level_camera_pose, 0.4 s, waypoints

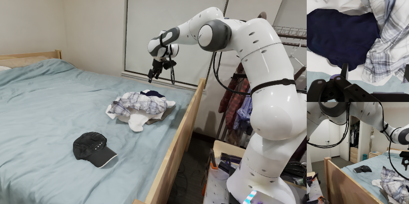R 31 333 1102, -15 97 19, -51 9 -85, 88. Camera 592, 4 41 91, 100 -10 0
R508583525485597519449509415088

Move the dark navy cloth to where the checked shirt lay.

R512582535483592535410500457088
